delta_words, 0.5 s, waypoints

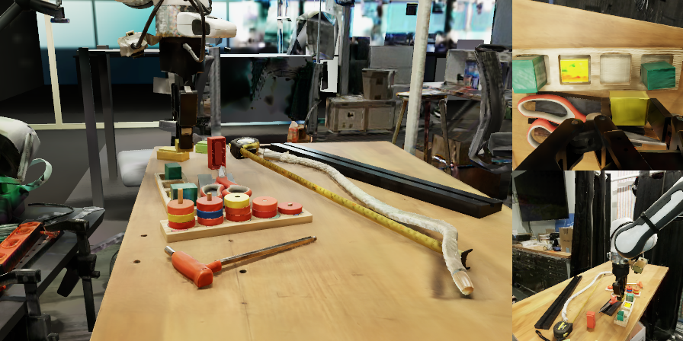R -123 174 816, -3 100 -2, -27 1 96, 34. Camera 265, 0 27 96, 100 0 0

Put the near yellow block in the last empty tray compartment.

R left 15 down 19 near 10 tipaway 1 ccw 1 tipright 2 close 33
